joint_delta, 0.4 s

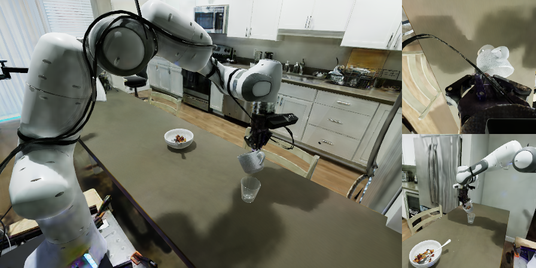R joints -10 23 -7 -97 -1 117 -93, 620 -196 175, -7 -7 -99, -97 22 5, 9. Camera 6 -500 617, 62 62 -49, 72 -70 2

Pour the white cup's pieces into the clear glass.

R559494441441297545625491
